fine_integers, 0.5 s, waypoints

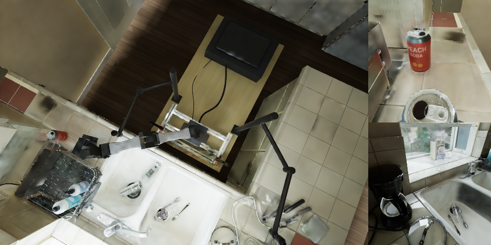R 390 -584 80, 7 -93 -37, -100 -8 0, 74. Camera 136 -12 1233, -13 -7 -99, -46 89 0
39016,-58394,7996,15485,-14302,10549,7400

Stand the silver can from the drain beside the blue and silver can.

39145,-50478,11387,15996,-14129,10646,7380
